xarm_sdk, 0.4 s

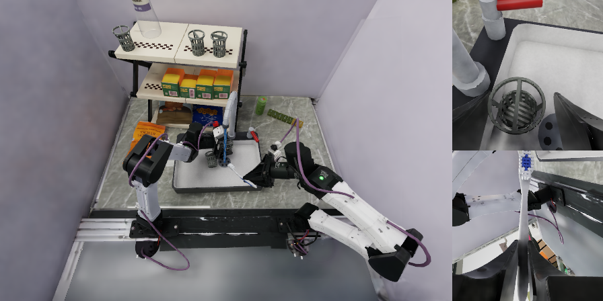R 126 -63 237, 26 85 -47, -29 -39 -87, 13. L 357 -12 82, 19 -96 -20, -98 -20 3, 76. Camera -131 33 864, 51 -3 -86, -3 -100 2
right.set_servo_cartesian([126.0, -63.3, 237.4, -118.1, 8.2, -21.5])
right.set_gripper_position(125)
left.set_servo_cartesian([356.8, -12.1, 82.4, 171.4, -78.5, -70.3])
left.set_gripper_position(750)

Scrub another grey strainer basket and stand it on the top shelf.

right.set_servo_cartesian([125.9, -63.3, 237.2, -118.2, 8.3, -21.6])
right.set_gripper_position(0)
left.set_servo_cartesian([362.5, -13.2, 82.9, 174.6, -79.1, -72.0])
left.set_gripper_position(664)
